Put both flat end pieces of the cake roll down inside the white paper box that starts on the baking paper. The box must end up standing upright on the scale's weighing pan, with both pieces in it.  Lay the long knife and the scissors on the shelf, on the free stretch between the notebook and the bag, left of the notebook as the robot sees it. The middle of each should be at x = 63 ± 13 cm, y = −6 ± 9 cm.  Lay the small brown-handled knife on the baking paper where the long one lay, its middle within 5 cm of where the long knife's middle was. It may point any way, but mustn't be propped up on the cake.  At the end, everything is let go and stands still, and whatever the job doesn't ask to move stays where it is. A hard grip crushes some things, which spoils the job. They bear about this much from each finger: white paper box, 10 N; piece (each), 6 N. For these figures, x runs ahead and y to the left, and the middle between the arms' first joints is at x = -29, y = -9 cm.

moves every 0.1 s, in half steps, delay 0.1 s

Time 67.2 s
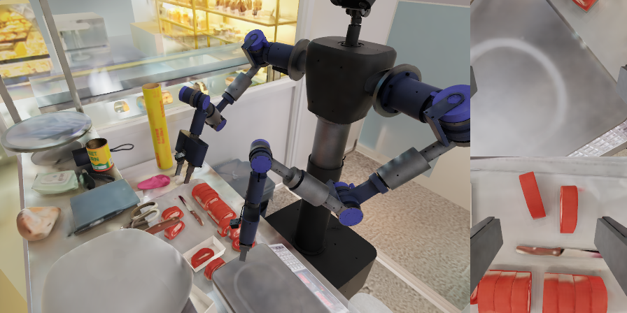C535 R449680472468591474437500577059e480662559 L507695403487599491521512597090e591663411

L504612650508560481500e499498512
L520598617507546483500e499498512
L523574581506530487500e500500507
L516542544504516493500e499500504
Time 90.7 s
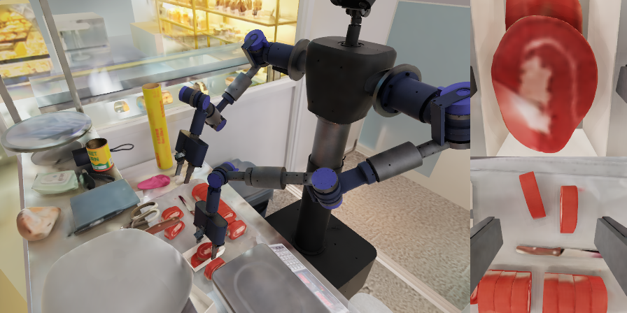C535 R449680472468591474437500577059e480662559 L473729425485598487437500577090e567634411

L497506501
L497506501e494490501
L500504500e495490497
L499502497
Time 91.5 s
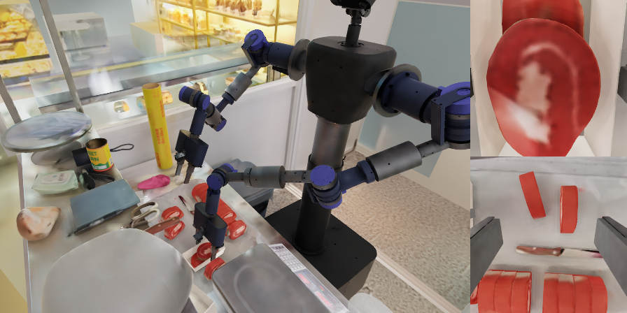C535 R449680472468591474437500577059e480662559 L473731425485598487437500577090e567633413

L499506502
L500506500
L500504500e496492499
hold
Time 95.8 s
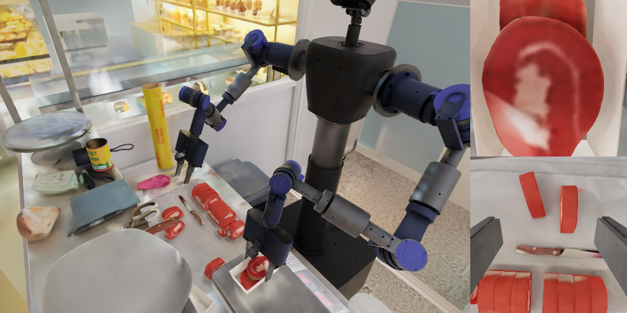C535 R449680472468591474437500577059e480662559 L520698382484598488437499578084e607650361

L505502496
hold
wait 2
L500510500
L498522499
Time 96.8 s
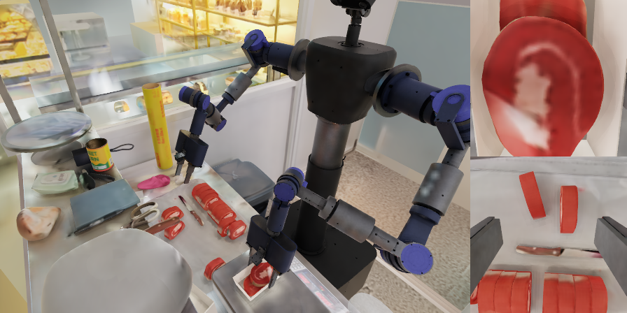C535 R449680472468591474437500577059e480662559 L521703381484598488437499578084e611653361

L501510498498498499507
L503504499498498499507
L502500501
hold
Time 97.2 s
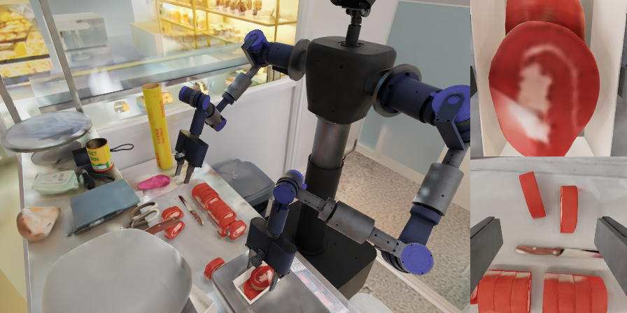C535 R449680472468591474437500577059e480662559 L521705380484598487437500577090e611653361

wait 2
L502476501
L503452502
L524432504
L548424508
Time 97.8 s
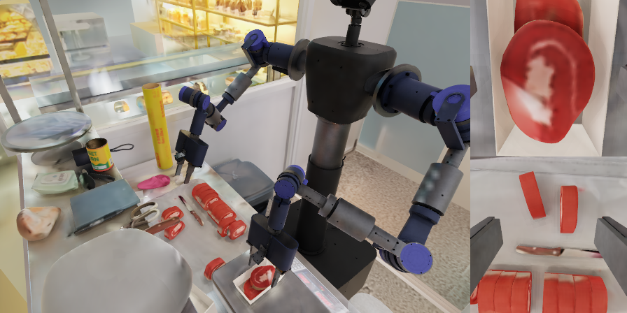C535 R449680472468591474437500577059e480662559 L523699381485598487437501577090e611652360

L560426512
L564428512
L555440508
L545450509
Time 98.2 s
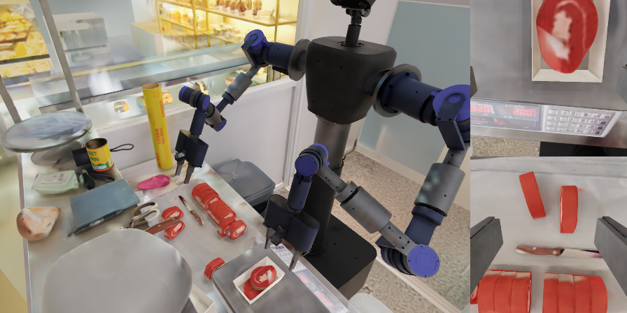C535 R449680472468591474437500577059e480662559 L536683384485598487437500577090e612650358

L524474504
L504494501
hold
hold
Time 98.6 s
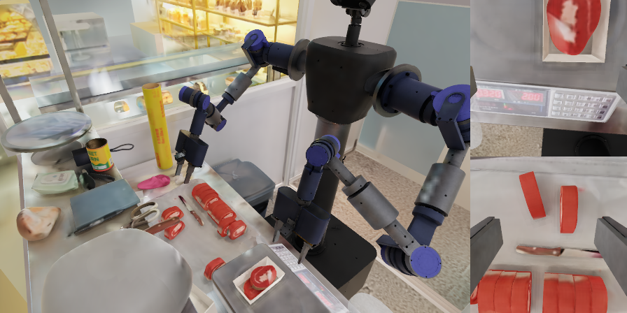C535 R449680472468591474437500577059e480662559 L540678385484598487437500577090e612650357

hold
hold
hold
hold
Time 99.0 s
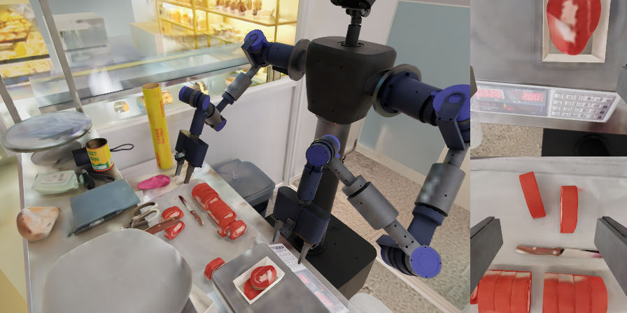C535 R449680472468591474437500577059e480662559 L540678385484598487437500577090e612650357

hold
hold
hold
hold
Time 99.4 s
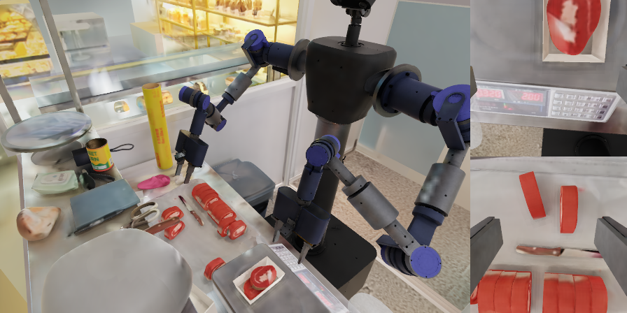C535 R449680472468591474437500577059e480662559 L540678385484598487437500577090e612650357

hold
hold
hold
hold
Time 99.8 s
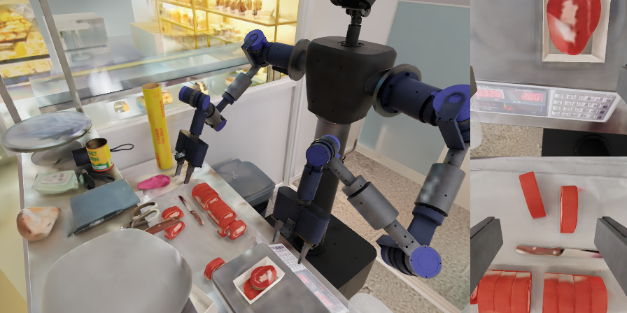C535 R449680472468591474437500577059e480662559 L540678385484598487437500577090e612650357

done
